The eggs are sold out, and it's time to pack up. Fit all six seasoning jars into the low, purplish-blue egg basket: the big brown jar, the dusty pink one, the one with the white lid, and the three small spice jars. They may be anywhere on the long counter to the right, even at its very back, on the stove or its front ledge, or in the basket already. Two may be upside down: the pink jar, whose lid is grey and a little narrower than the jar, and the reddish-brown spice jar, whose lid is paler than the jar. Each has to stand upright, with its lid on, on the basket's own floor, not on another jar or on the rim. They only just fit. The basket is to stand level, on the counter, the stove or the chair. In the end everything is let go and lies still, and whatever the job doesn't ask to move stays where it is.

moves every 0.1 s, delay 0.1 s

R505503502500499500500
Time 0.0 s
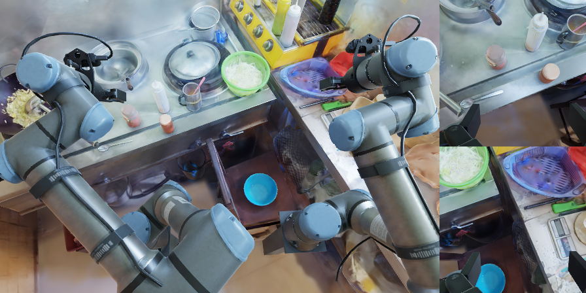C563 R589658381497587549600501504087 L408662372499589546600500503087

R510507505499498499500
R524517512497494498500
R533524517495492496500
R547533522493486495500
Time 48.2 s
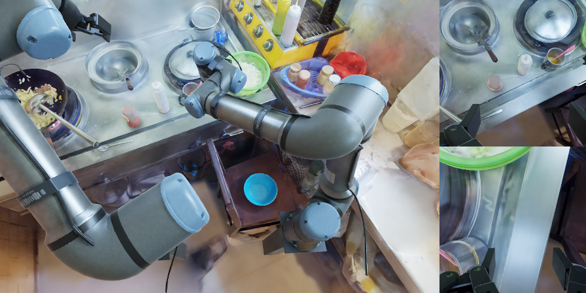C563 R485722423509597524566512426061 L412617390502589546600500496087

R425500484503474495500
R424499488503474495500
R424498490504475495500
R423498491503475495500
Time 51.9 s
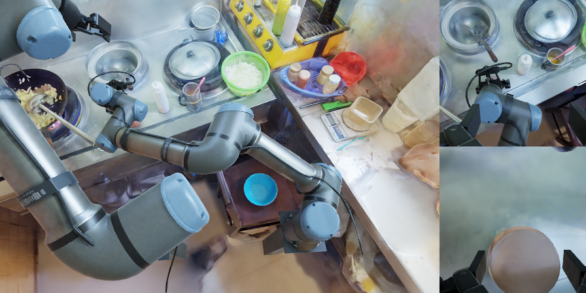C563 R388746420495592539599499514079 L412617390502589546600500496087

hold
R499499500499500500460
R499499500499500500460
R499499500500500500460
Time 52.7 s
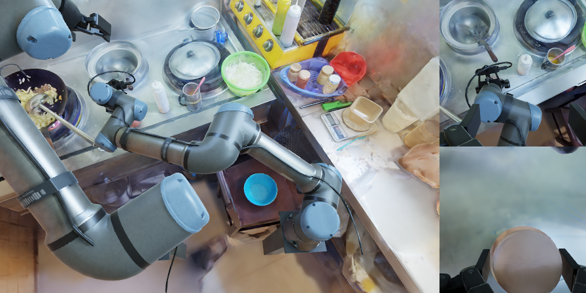C563 R388745420495592539599500514070 L412617390502589546600500496087

hold
hold
hold
hold
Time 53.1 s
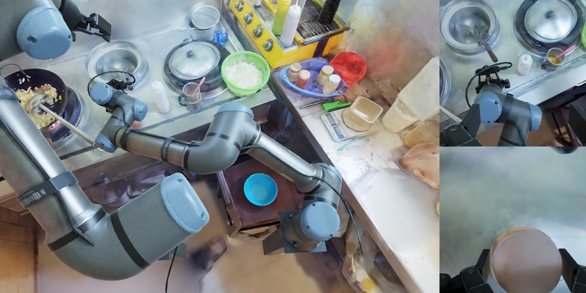C563 R388745420495592539599500514070 L412617390502589546600500496087

hold
R500493499
R500486499
R504468499500501500490
R508453499500502501490
R527452495500504501490
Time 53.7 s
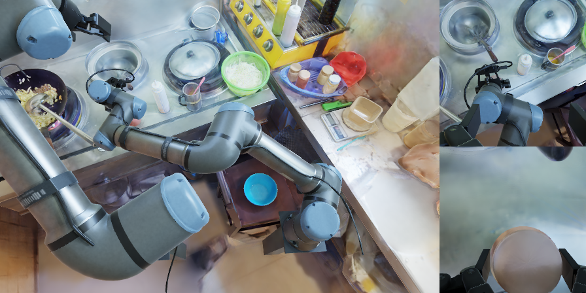C563 R389740420496592538599499513070 L412617390502589546600500496087

R543459492500506501490
R562473488501508501490
R568479487501508501490
R575485486501509501490
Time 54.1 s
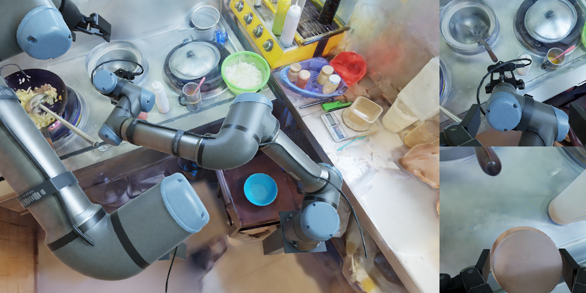C563 R406728416498592538600499506070 L412617390502589546600500496087

R574484487500510501490
R574485486501511501490
R574486486501511500490
R574486485501512500490
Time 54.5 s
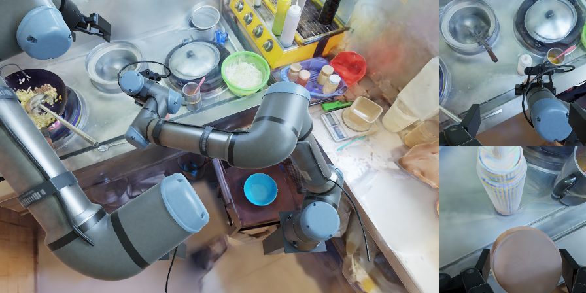C563 R433723411503592538600499493070 L412617390502589546600500496087

R574486486500512500490
R574486486500513501490
R575486486500513501490
R575486487501513501490
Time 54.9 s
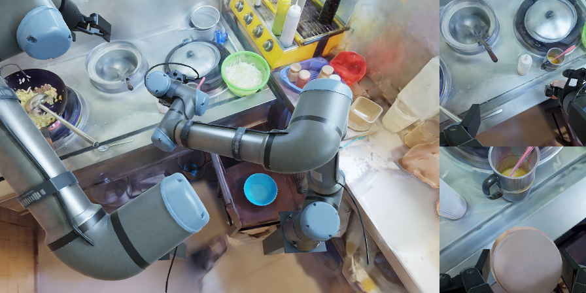C563 R463718406510592537597500476070 L412617390502589546600500496087

R575487488501513500490
R575487492501514500490
R575487495500514500490
R576486501500514500490
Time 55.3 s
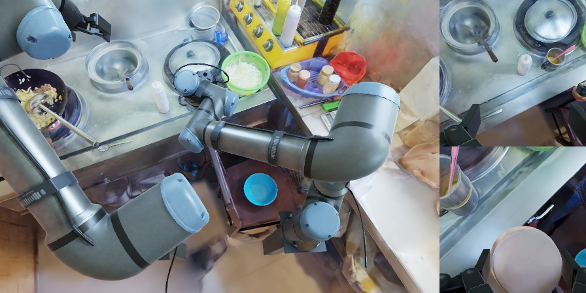C563 R491714402516592535592499460070 L412617390502589546600500496087

R576487505500514500490
R575487511501514501490
R574487515501514501490
R573487521501514500490
